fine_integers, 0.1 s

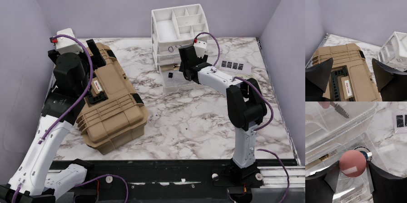R 505 -163 89, 77 -26 -58, -31 -95 1, 56. L 343 264 384, 98 16 -8, 17 -97 18, 87. Camera -165 41 952, 49 -1 -87, -2 -100 0
50534,-16254,8854,26277,-4112,13584,5619,34338,26397,38430,22635,3923,21129,8700

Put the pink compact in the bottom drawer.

50859,-17773,8699,25315,-5354,13744,1546,34339,26415,38440,22633,3929,21139,8700
